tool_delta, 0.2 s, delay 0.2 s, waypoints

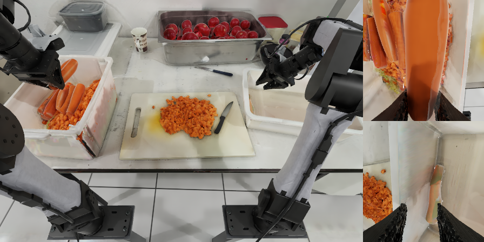R 307 449 519, -46 86 23, 87 49 -9, 38. L -333 326 370, 4 98 22, 100 -3 -6, 28. Camera 562, 1 79 61, 100 -1 0

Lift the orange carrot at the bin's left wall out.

R489509517501493502499 L507427511514500502472
